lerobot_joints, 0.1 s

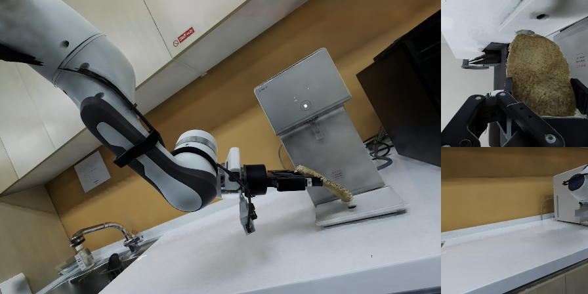R joints -19 9 6 -134 -99 126 141, 533 -284 127, 26 -87 -41, 96 29 0, 66. Camera 37 -302 274, 93 36 4, 34 -83 -44
{"j1.pos": -18.6, "j2.pos": 9.5, "j3.pos": 6.2, "j4.pos": -134.3, "j5.pos": -99.4, "j6.pos": 125.9, "j7.pos": 140.7, "grip.pos": 75}

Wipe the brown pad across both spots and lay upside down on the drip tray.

{"j1.pos": -20.6, "j2.pos": 16.6, "j3.pos": 4.1, "j4.pos": -127.2, "j5.pos": -104.9, "j6.pos": 128.0, "j7.pos": 141.4, "grip.pos": 62}
